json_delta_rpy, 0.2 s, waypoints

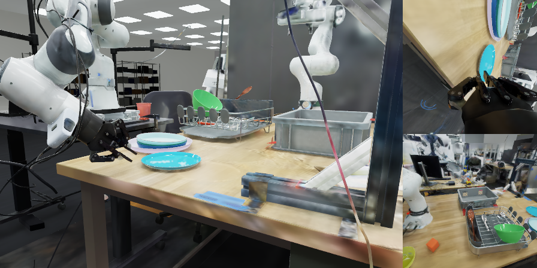R 539 -366 44, 32 70 -64, 28 57 77, 18. Camera 1098 -900 237, -52 84 -18, 85 53 0

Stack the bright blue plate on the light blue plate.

{"arm": {"position": {"x": 5.9, "y": 10.3, "z": -21.1}, "rotation": {"roll": -0.2, "pitch": -0.2, "yaw": -0.2}, "grip": 0.19}}
